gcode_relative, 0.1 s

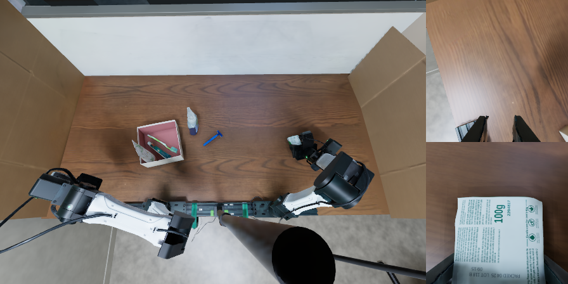R 311 -405 15, 64 16 -75, 24 -97 0, 50. L 79 470 267, 19 53 -83, 94 -33 0, 19. Camera 28 31 907, 32 0 -95, -1 -100 0

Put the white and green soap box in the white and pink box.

T1 G91 G1 X-3.4 Y5.3 Z14.5 A0.8 B0.9 C0.0 S9.4
T2 G91 G1 X0.0 Y0.0 Z0.0 A0.0 B0.0 C0.0 S19.4
